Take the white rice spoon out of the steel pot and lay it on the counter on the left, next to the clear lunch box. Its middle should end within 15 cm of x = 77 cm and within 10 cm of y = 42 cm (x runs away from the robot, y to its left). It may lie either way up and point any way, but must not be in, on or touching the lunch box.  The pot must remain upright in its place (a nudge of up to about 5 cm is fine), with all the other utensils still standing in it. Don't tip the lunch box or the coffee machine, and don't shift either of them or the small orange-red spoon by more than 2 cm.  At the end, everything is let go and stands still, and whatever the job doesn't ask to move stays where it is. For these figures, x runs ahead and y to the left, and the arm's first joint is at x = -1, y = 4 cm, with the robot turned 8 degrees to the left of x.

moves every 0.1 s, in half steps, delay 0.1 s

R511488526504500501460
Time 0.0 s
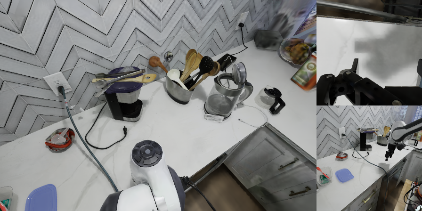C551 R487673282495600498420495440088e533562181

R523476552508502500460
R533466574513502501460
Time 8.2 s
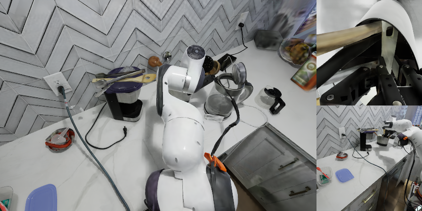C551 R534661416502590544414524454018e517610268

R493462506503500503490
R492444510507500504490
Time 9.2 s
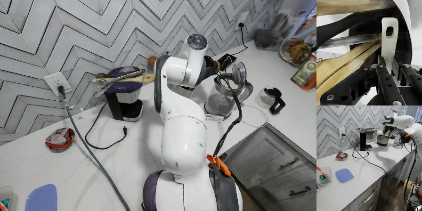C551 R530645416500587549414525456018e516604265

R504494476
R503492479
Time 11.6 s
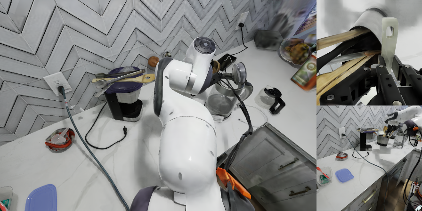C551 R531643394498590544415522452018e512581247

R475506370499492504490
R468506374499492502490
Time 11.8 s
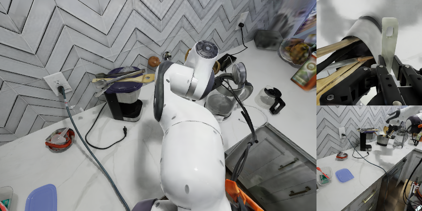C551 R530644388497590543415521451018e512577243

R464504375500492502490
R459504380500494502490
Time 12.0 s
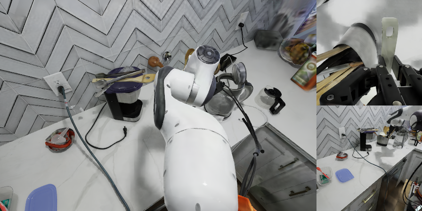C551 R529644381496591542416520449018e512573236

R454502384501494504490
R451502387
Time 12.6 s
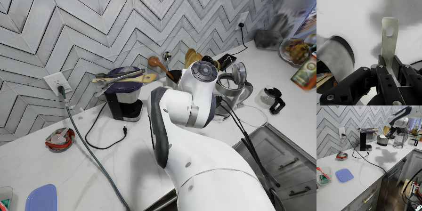C551 R520645359494592538419518444018e518564218

R432496404503498505490
R431496406503498505490
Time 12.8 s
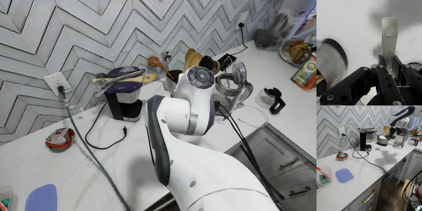C551 R516646353493593537420517443018e520562212

R432494410503498505490
R428494413505498505490
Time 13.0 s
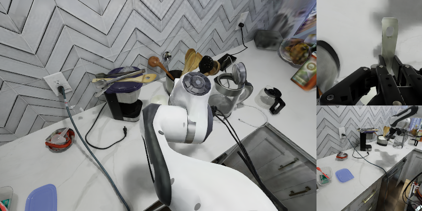C551 R510646345492593536421515441018e522561206

R427494415505498505490
R427494417
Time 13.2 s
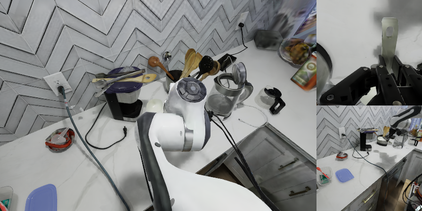C551 R506646341491593535421515440018e524561202

R424494420505498503490
R423494423503498503490
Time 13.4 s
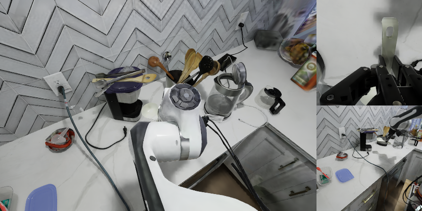C551 R501647335490593535422514439018e525560198

R424494427
R422494429503500503490
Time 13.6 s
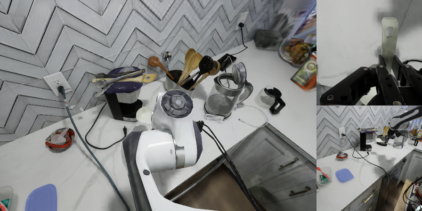C551 R494647329489593534423513438018e527560194

R421496431503498503490
R421496433501498504490
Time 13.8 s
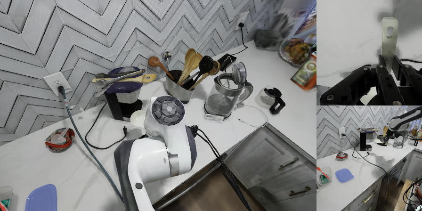C551 R489647326488593533423513437018e527560192

R420496436500498502490
R418496438499498502490
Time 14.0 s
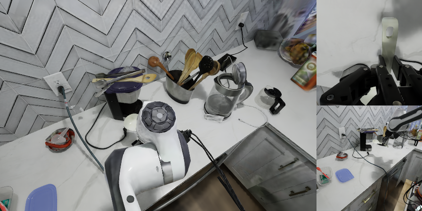C551 R482648321487594532425512435018e528561189

R419496440499498502490
R416496445499496502490
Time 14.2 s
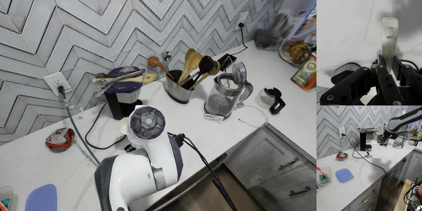C551 R475648317486594531426511434018e528561188

R413496450497496503490
R412496452497496503490
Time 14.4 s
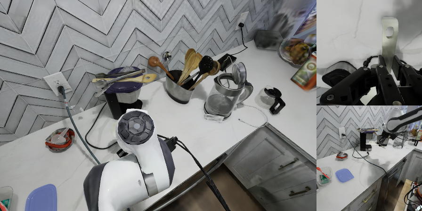C551 R469648313485594530428510432018e528561188

R409496457495496503490
R403496461495496503490
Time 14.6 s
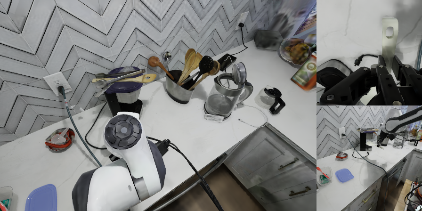C551 R463648310484594529429510430018e527561188

R401496467493498506490
R397498477493498506490
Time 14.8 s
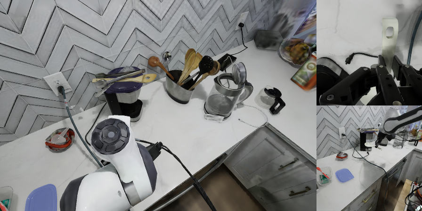C551 R457648307483595527431508428018e527560189

R393500484493498504490
R392500488493498504490
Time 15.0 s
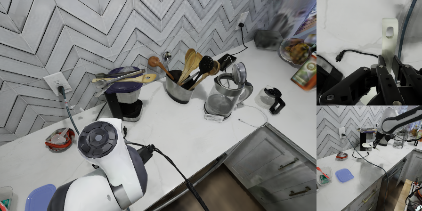C551 R452649305482595526432507427018e526560190

R389502493493498504490
R388502497493498504490
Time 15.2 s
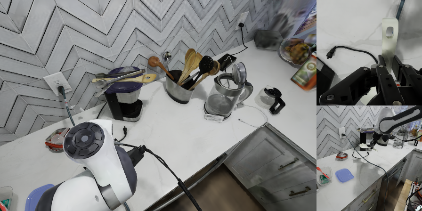C551 R444649304481595525433506426018e523560192

R388504499493498504490
R387504502495500503490
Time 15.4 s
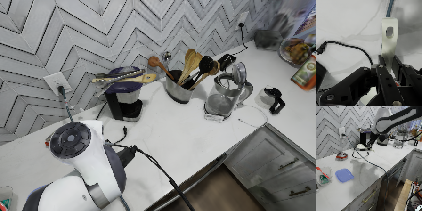C551 R437650303480595523435505424018e520560195

R384506505495502503490
R384506507495502503490
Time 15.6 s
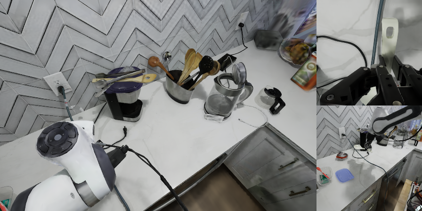C551 R430650303480595522435504424018e517560198

R383506509495502503490
R383508511495502503490
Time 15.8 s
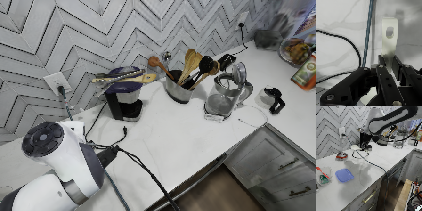C551 R421651303480595522436504423018e512561202

R385508511495502503490
R384510513495502503490
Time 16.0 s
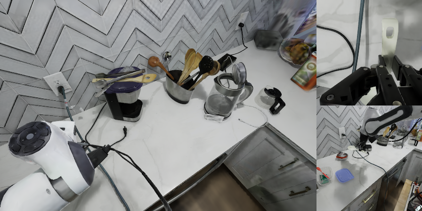C551 R416652303479596521437503423018e509562204

R382512513495502503490
R384512515495502503490
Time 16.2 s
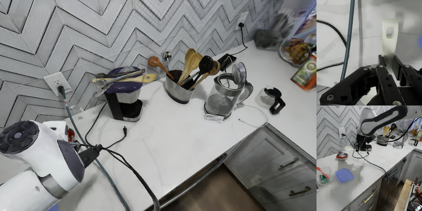C551 R409653303479596520438503422018e505563208

R382514515495502503490
R383516517494502501490
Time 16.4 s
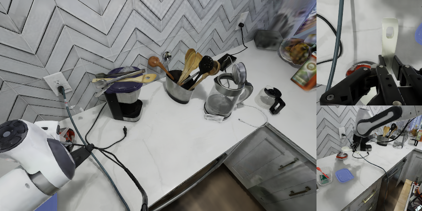C551 R400654304478596519438502421018e499565212

R385518519494502501490
R384520521494502501490
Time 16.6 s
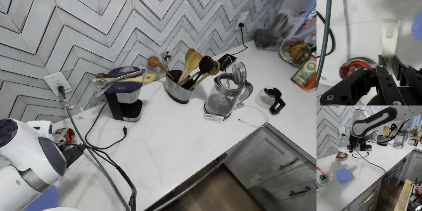C551 R394655304478596518439501421018e496567215

R384522523
R386524523
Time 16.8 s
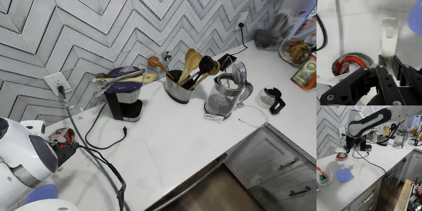C551 R387657305478596517439500420018e491570218

R386528523497502503490
R387530525
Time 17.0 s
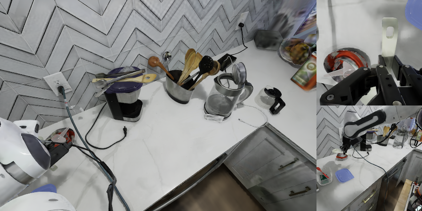C551 R379660307477596516440499420018e485574222

R389532526
R391538528
